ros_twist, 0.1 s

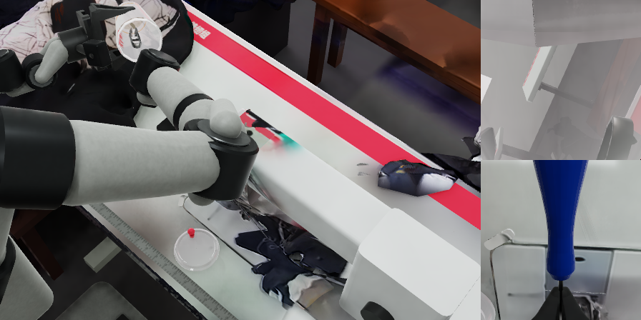R 387 -6 95, -3 -6 -100, 100 4 -4, 1. L 452 201 226, 93 -37 -7, -23 -41 -88, 69. Camera -10 -506 1034, 39 37 -84, 67 -74 -1

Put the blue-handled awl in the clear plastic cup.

right_twist: {linear: {x: -0.097, y: -0.022, z: 0.244}, angular: {x: -0.22, y: 0.06, z: -0.78}}
right_gripper: {position: 0.000}
left_twist: {linear: {x: 0.000, y: 0.000, z: 0.000}, angular: {x: 0.00, y: 0.00, z: 0.00}}
left_gripper: {position: 0.067}
